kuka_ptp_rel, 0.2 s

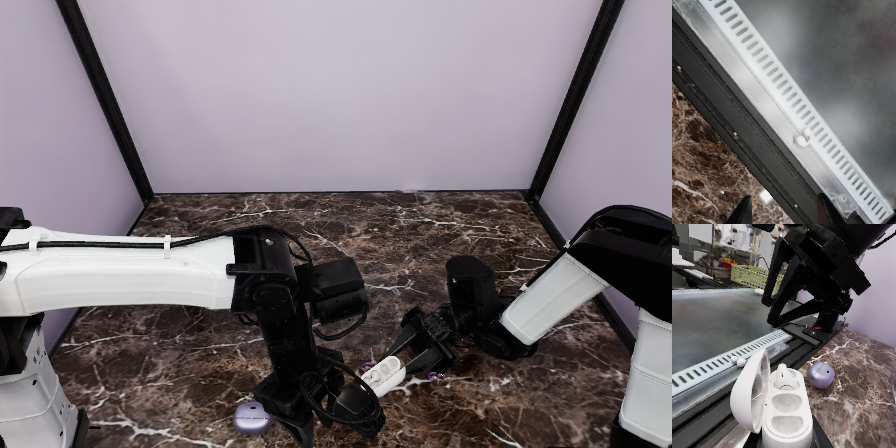R joints 47 107 31 59 -81 -31, 117 -64 120, -55 84 -4, 81 54 24, 24. L joints -75 102 85 -68 27 49, 19 44 143, -42 -21 -88, -77 60 23, 39. Camera -179 13 651, 77 0 -64, 0 -100 -1

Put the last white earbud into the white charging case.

R: GRIP(0.0)
L: PTP_REL {A1 -4.78, A2 -2.94, A3 -6.00, A4 4.90, A5 -6.26, A6 -10.64}
L: GRIP(39.5)
